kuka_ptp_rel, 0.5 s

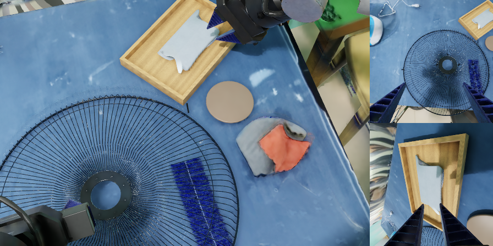R joints -63 -42 49 -67 -61 49 13, 597 -152 90, 54 20 -82, -76 -29 -57, 30. L joints 35 91 60 -136 93 66 63, 349 313 320, 58 -17 -80, -25 -97 3, 103. Camera 140 220 838, 37 -24 -90, -54 -84 0

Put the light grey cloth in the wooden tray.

R: PTP_REL {A1 1.09, A2 -3.84, A3 -3.43, A4 -8.46, A5 0.95, A6 5.39, A7 3.22}
R: GRIP(30.5)
